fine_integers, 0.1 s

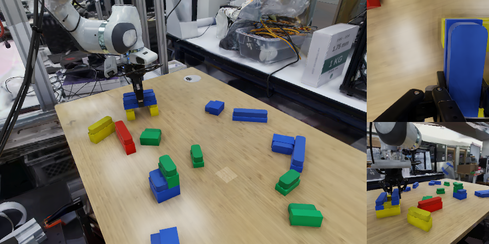R 516 402 67, 0 1 -100, 32 95 1, 32. Camera 222 -383 512, 44 71 -56, 83 -55 -5
51646,40186,6697,5053,30997,137,3172

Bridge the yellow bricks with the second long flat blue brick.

51905,40226,4762,4994,31042,53,38
